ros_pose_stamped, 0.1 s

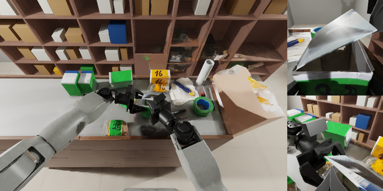R 493 39 169, 77 58 -26, 60 -80 0, 0. L 534 49 95, -14 -98 -14, -99 14 3, 72. Base. Camera 158 60 719, 56 0 -83, 0 -100 0
right_pose: {position: {x: 0.4927, y: 0.0386, z: 0.1685}, orientation: {x: -0.752, y: -0.251, z: -0.577, w: 0.194}}
right_gripper: {position: 0.0000}
left_pose: {position: {x: 0.5342, y: 0.0492, z: 0.0951}, orientation: {x: 0.502, y: -0.562, z: 0.424, w: 0.502}}
left_gripper: {position: 0.0720}
base: {forward: 0.0000, left: 0.0000, turn_left: 0.000}

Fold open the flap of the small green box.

right_pose: {position: {x: 0.4929, y: 0.0392, z: 0.1546}, orientation: {x: -0.756, y: -0.251, z: -0.573, w: 0.194}}
left_pose: {position: {x: 0.5313, y: 0.0484, z: 0.0933}, orientation: {x: 0.504, y: -0.564, z: 0.419, w: 0.503}}
left_gripper: {position: 0.0683}
